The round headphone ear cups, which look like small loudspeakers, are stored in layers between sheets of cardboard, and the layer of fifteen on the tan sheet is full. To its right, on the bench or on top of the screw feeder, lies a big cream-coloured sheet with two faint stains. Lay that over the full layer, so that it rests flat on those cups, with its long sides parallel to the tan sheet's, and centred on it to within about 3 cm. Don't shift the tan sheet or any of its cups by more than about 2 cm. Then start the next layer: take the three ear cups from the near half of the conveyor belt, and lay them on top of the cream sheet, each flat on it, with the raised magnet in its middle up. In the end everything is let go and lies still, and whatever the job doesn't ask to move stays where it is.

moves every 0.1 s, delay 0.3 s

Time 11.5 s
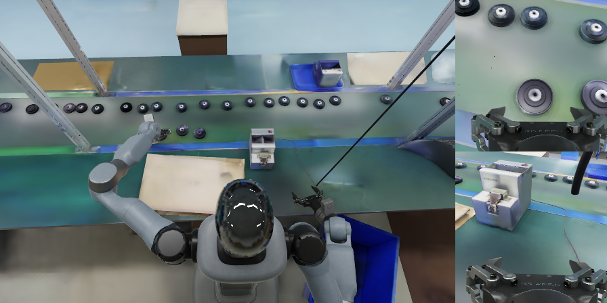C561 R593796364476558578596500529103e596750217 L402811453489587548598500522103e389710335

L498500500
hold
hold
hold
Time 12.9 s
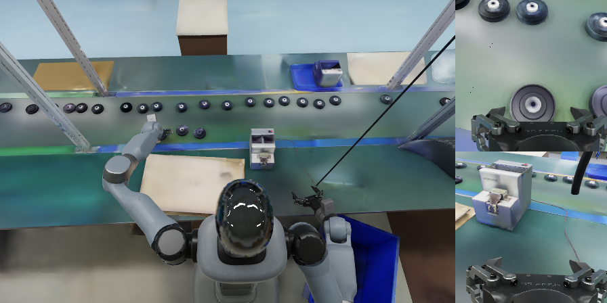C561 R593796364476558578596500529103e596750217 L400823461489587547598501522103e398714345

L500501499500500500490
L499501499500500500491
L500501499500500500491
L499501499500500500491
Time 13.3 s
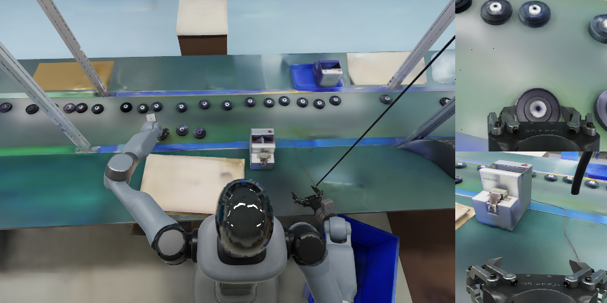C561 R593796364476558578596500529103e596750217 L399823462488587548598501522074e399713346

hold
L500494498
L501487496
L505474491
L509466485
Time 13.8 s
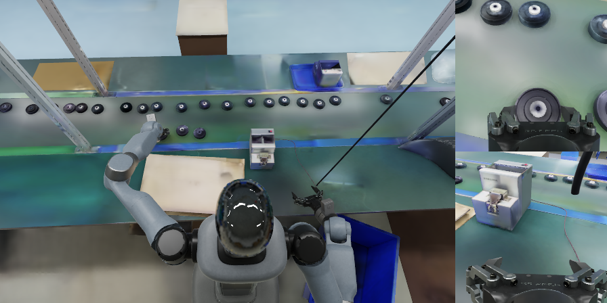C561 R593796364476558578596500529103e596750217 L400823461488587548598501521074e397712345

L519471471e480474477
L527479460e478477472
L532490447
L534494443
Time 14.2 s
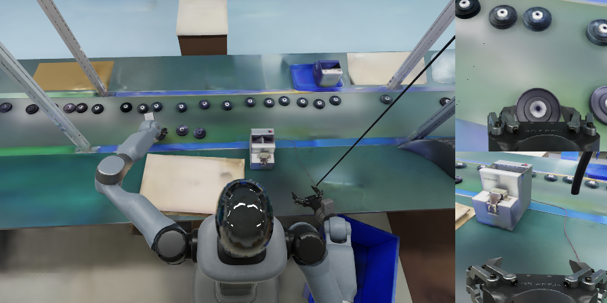C561 R593796364476558578596500529103e596750217 L401812455487587548597501523074e392707338

L537496440
L537495440
L535496442
L534498444
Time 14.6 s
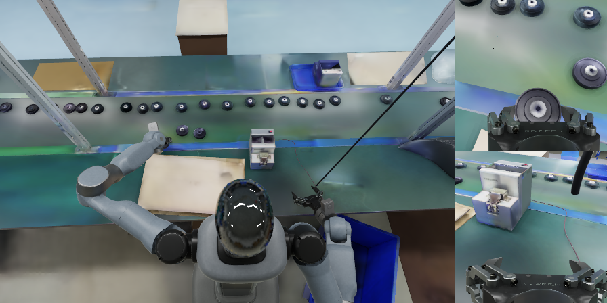C561 R593796364476558578596500529103e596750217 L411809432487587548597502523074e383702325

L528505452
L524511460
L515516474
L510517483
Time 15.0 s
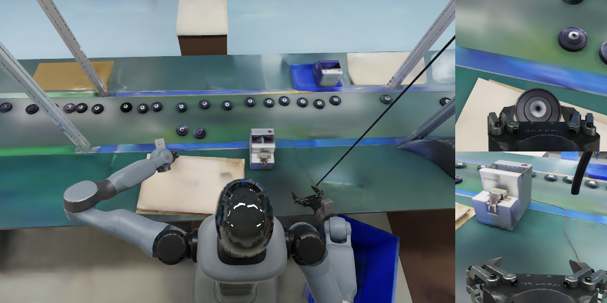C561 R593796364476558578596500529103e596750217 L423809411488587548598501522074e378703314

L504511493
L504507498
L502502502
hold
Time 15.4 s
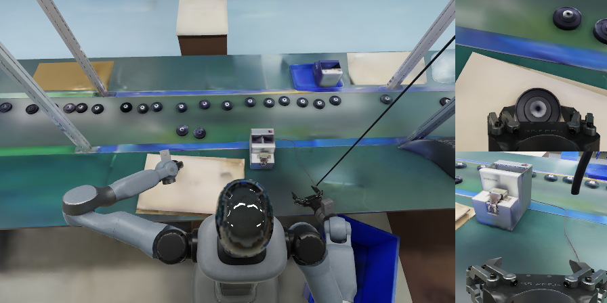C561 R593796364476558578596500529103e596750217 L427815403488587548598501522074e377704312

hold
hold
hold
hold
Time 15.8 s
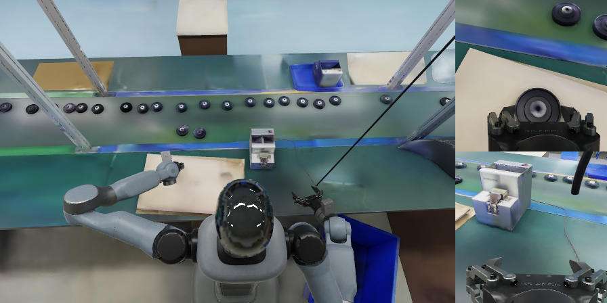C561 R593796364476558578596500529103e596750217 L427816403488587548598501522074e377705313

hold
L500499500500500500530
L500499500500500500530
L500491499500500500524
L500484498500500500507
L502476506
L503473514
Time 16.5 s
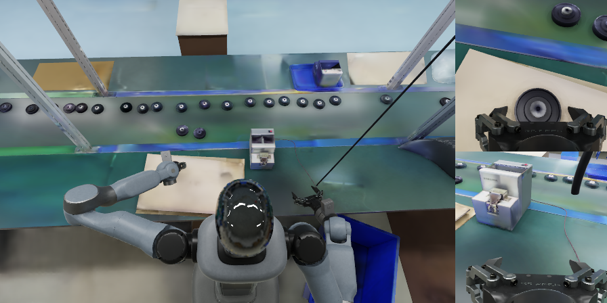C561 R593796364476558578596500529103e596750217 L427815403488587548598502521102e377704313

L504477536
L504486551
L503493563
L501498566500500500500
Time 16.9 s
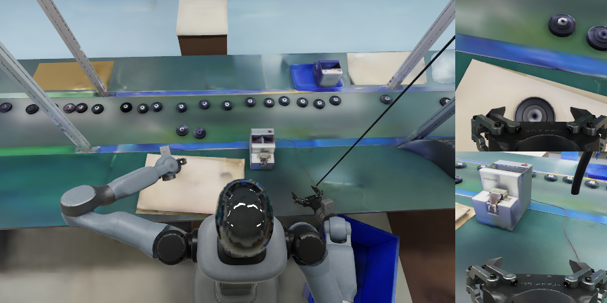C561 R593796364476558578596500529103e596750217 L429806408489587547598501521103e379702316

L500506567500502500500
L499510567501504500500
L498513563501505501500
L497513560500505501500
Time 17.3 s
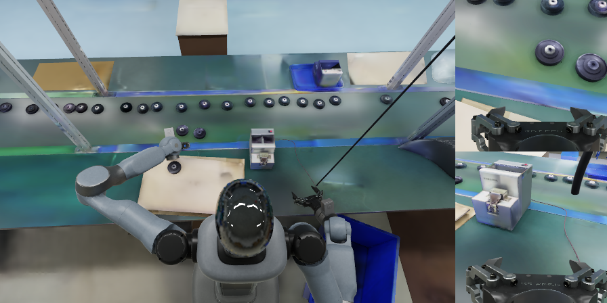C561 R593796364476558578596500529103e596750217 L432805434491587548598500518103e388701332

L496510544500503501500
L494506531501501501500
L495503514
L498501504
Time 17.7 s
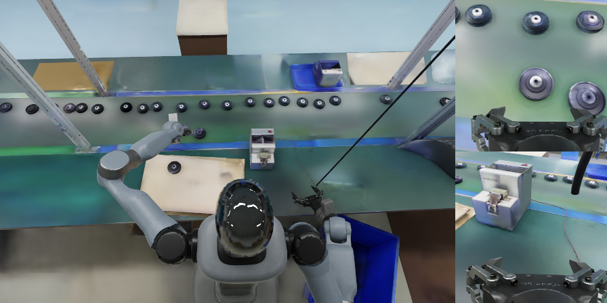C561 R593796364476558578596500529103e596750217 L433810457495587549600501510103e399703346

hold
hold
hold
L499508506
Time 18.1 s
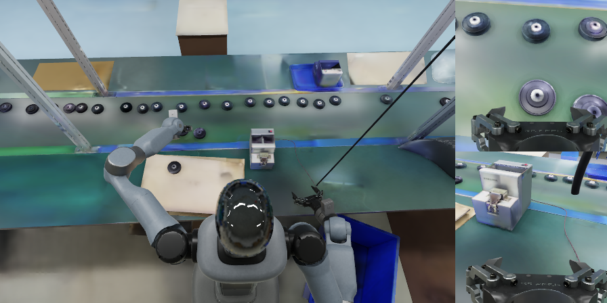C561 R593796364476558578596500529103e596750217 L432811460494587549600501509103e403705350

L499515513
L500524519
L498527523
L496521516
L494513509
L496506505500499500461e509497506
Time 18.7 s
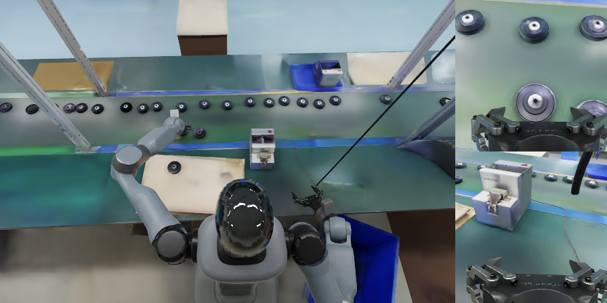C561 R593796364476558578596500529103e596750217 L433820467495587549600501508103e407709353

L499504501499500500461e508493505
L498499502500500501471
L499498502500500500490
L500499500500500500492
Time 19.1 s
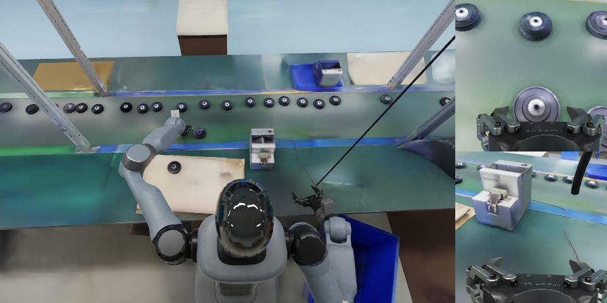C561 R593796364476558578596500529103e596750217 L432823469495587549600501509074e412712357

L500499500500500500492
L500500500500500500492
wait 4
L501492499
L501485497
L503473488
L506468478
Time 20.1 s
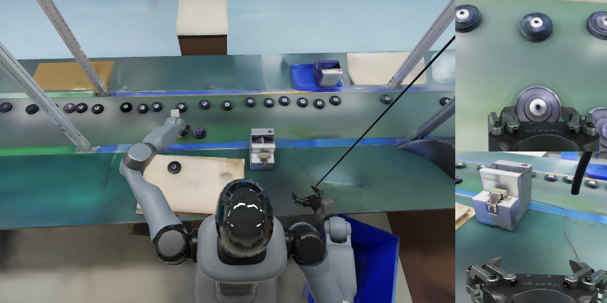C561 R593796364476558578596500529103e596750217 L432822469495587549600501509073e411709356

L516473463
L523483449
L527493436
L528496431
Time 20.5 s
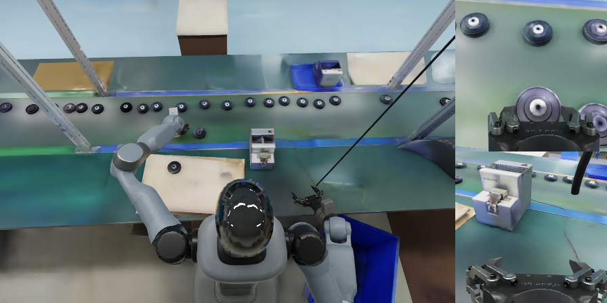C561 R593796364476558578596500529103e596750217 L432811462493587549599501511073e404703351

L528498429
L528498429
L527499431
L526499432
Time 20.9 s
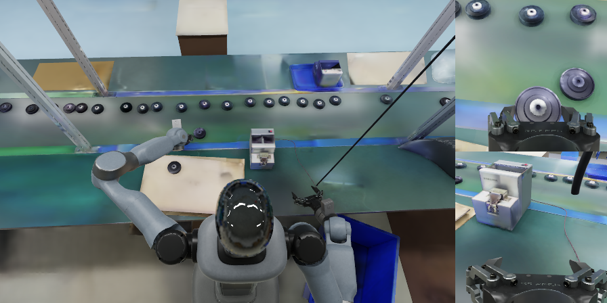C561 R593796364476558578596500529103e596750217 L441808437493587549599501511073e394698340

L523506441
L519511450
L512517465
L508519476
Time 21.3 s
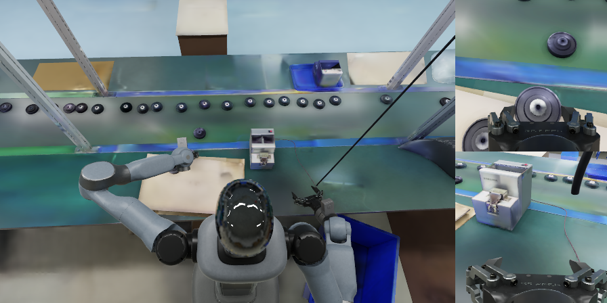C561 R593796364476558578596500529103e596750217 L450808412494587549599501510073e388698332

L503514489
L502509495
L501503500
hold
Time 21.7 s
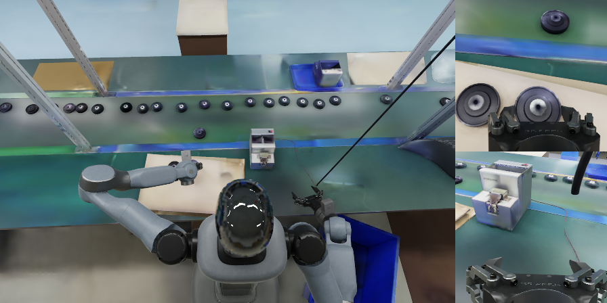C561 R593796364476558578596500529103e596750217 L454814402495587549600501510073e387700331

hold
hold
L500500500500500500531
L500500500500500500531
L500493499500500500524
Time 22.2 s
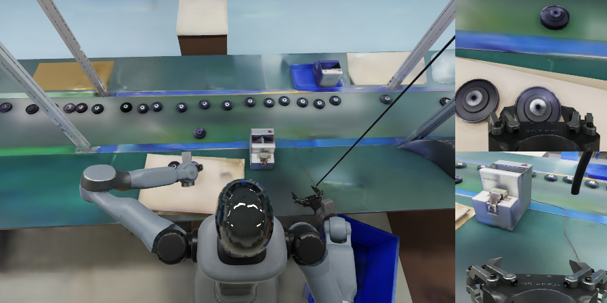C561 R593796364476558578596500529103e596750217 L454815402495587549600501510073e387701332

L500486498500500500507
L501477504
L503472511
L504476531
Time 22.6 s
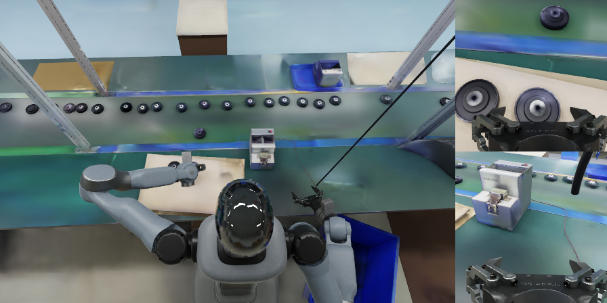C561 R593796364476558578596500529103e596750217 L454813401495587548600501509103e387700331

L504484546
L504492560502500501500
L503497565501501500500
L503505566500503500500
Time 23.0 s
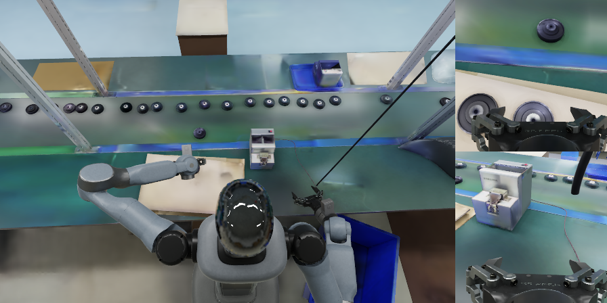C561 R593796364476558578596500529103e596750217 L456805411495588548600501509103e390697334

L500508567501504500500
L500512562501506501500
L499513558501506501500
L499509543501504500500e519513517
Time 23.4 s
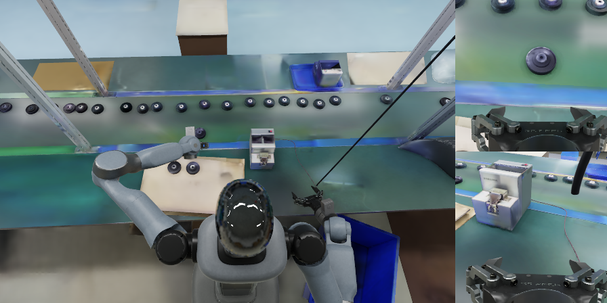C561 R593796364476558578596500529103e596750217 L459807436499587549600500502103e399697345

L497505530500502500500
L497502515
L499499506
hold
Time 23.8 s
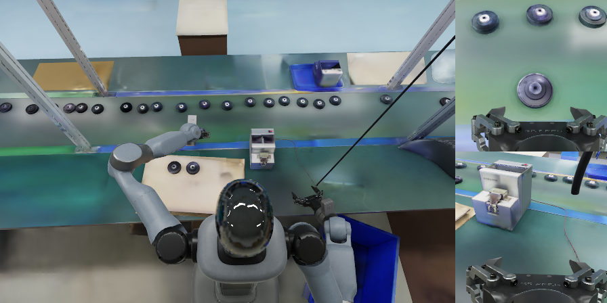C561 R593796364476558578596500529103e596750217 L458811453502587549600501495103e407701353

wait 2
L502507506
L502514513
L502523519
L500527524
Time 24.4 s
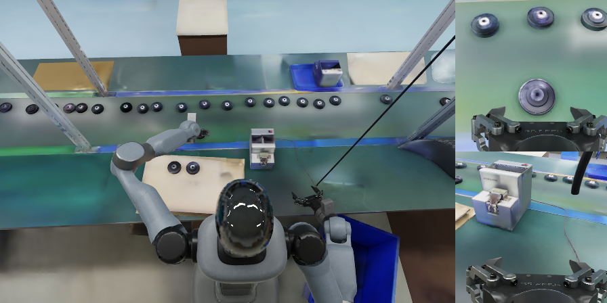C561 R593796364476558578596500529103e596750217 L458812456502587549600501495103e410703355

L499522517
L496513510
L496505505501499501462
L498503502500500501462
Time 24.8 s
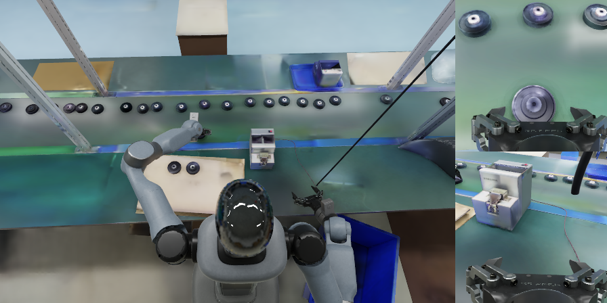C561 R593796364476558578596500529103e596750217 L460821463502587549600500494103e415708359

L500502500500500500471
L500501500500500500490
L500501499500500500492e503496502
L500501499500500500492e503495502
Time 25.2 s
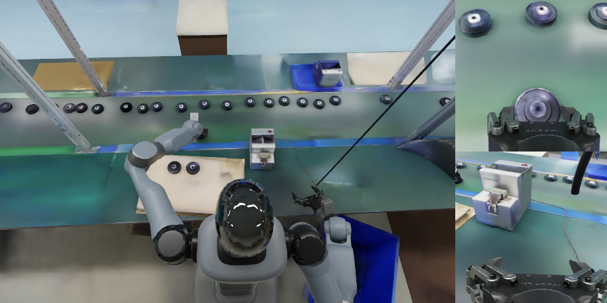C561 R593796364476558578596500529103e596750217 L459823464502587549600501495074e417710360

L500501499500500500492
hold
hold
L500494498
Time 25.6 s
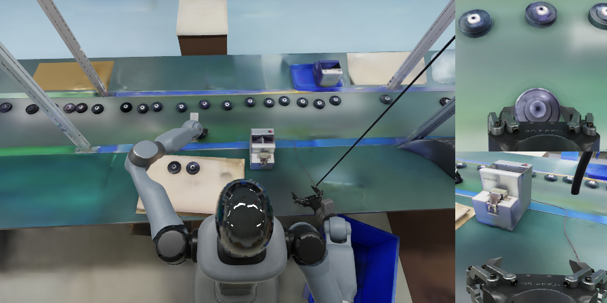C561 R593796364476558578596500529103e596750217 L459823464502587550600501495074e418709360

L501487496
L503474490
L505465483
L513469467
L519478454
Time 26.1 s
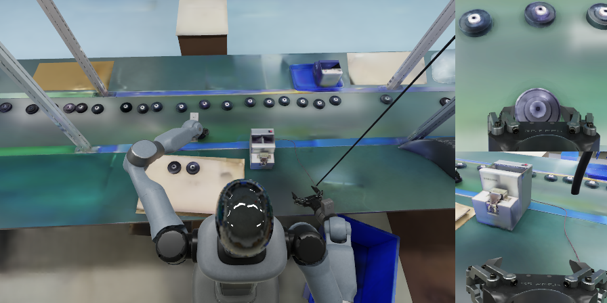C561 R593796364476558578596500529103e596750217 L459819461501587549600501496074e415706358

L524490441
L525493436
L525495433
L524496433
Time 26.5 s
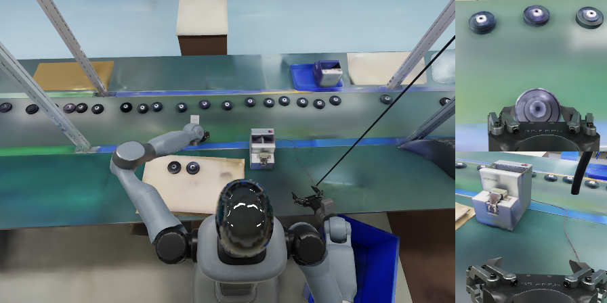C561 R593796364476558578596500529103e596750217 L464809446501587550600501496074e407699352

L523497435
L521499436
L518506445
L515511454
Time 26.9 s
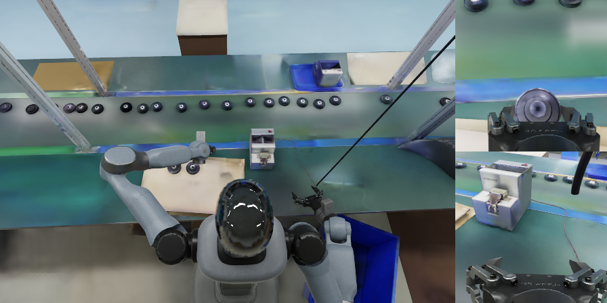C561 R593796364476558578596500529103e596750217 L473808420501587550600501496074e402697348

L509517469
L507518480
L502513492
L500508497e500508501
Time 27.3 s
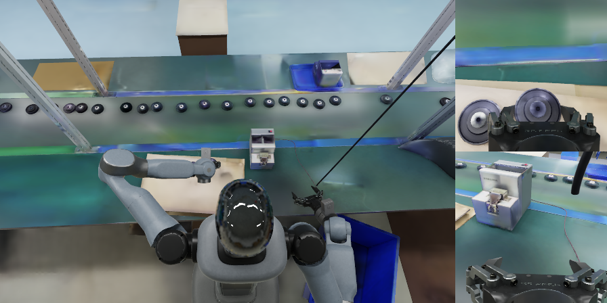C561 R593796364476558578596500529103e596750217 L480812402502587550600500495074e401699347

L499502501e499505500
L499500502
L499499502
L499499502
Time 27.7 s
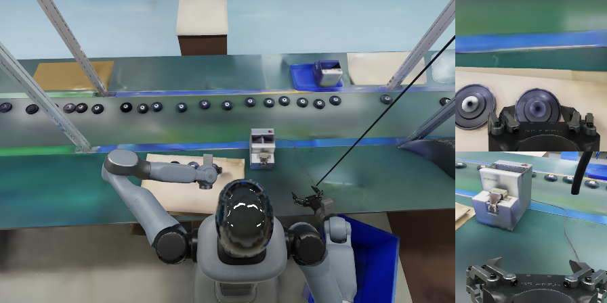C561 R593796364476558578596500529103e596750217 L480815399502587549600501495074e402702349

L499499502
L499499502
L499500502
L499500502
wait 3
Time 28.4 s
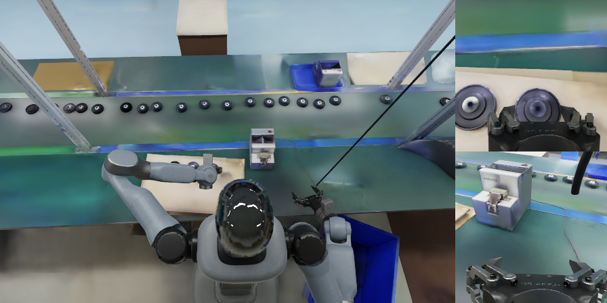C561 R593796364476558578596500529103e596750217 L480815400502587550600501495074e402702349

L500499500500500500530
L500499500500500500530
L500491498500500500523
L500482496500500500507
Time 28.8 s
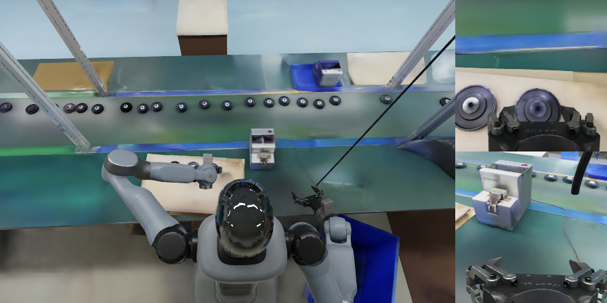C561 R593796364476558578596500529103e596750217 L480815400502587550600501495079e401701348

L498468491
L496461486
L494459478
L492462472
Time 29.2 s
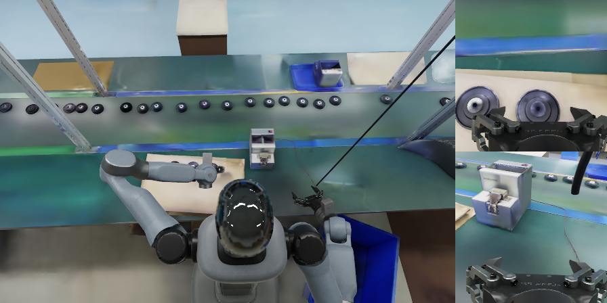C561 R593796364476558578596500529103e596750217 L479809398501587549600501496103e399698345

L493472475
L496481483
L498491492
L500496497
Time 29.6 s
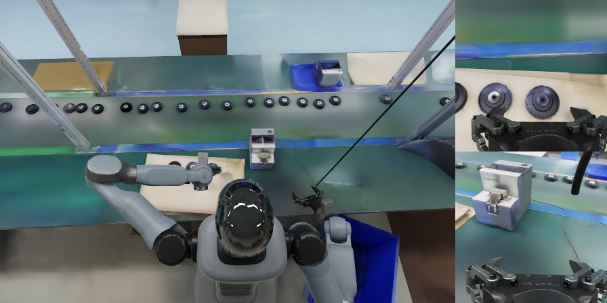C561 R593796364476558578596500529103e596750217 L476795389501587550600501496103e393693338

hold
hold
hold
hold
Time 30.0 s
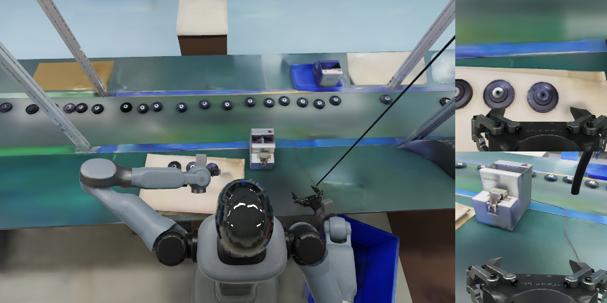C561 R593796364476558578596500529103e596750217 L475792387502587550600501495103e391691335

hold
hold
hold
hold
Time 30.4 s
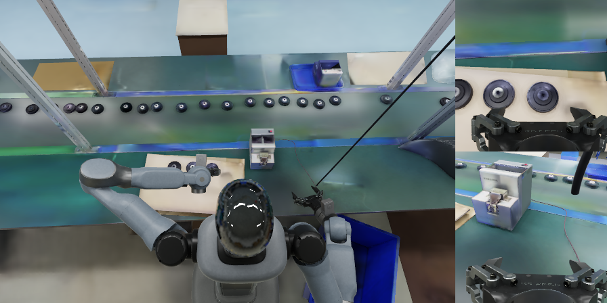C561 R593796364476558578596500529103e596750217 L475792387502587550600501495103e391691335

hold
hold
hold
hold
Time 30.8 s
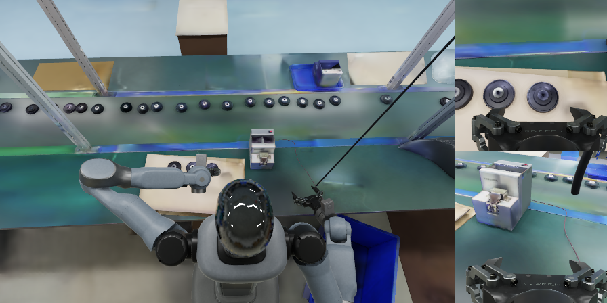C561 R593796364476558578596500529103e596750217 L475792387502587550600501495103e391691335

hold
hold
hold
hold
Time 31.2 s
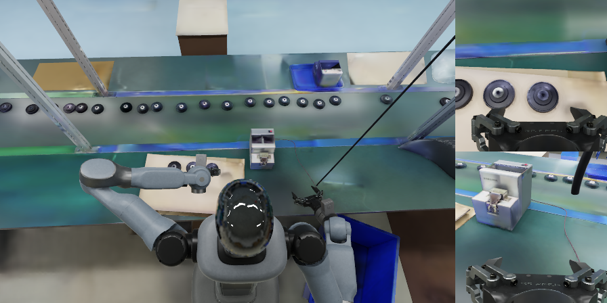C561 R593796364476558578596500529103e596750217 L475792387502587550600501495103e391691335

done
